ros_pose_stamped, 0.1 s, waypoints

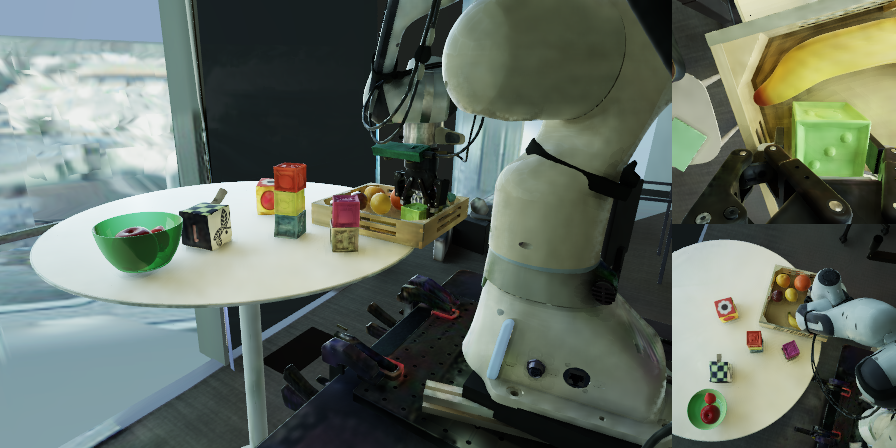R 341 -390 36, 0 1 -100, 97 -23 -1, 66. Camera -82 476 325, 58 -75 -31, -79 -61 0
pose: {position: {x: 0.3408, y: -0.3896, z: 0.0362}, orientation: {x: -0.785, y: -0.619, z: 0.000, w: 0.004}}
gripper: {position: 0.0657}

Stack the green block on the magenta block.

pose: {position: {x: 0.3408, y: -0.3883, z: 0.0378}, orientation: {x: -0.783, y: -0.622, z: 0.002, w: 0.003}}
gripper: {position: 0.0656}
